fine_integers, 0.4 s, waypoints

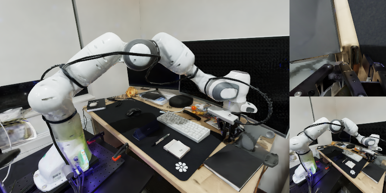R 536 520 22, -2 -2 -100, -85 52 1, 31. Camera 565 -211 502, -56 75 -35, 81 59 -5
53574,52016,2195,15280,-27174,104,3140

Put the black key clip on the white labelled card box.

53808,52423,1433,15108,-27462,68,3121
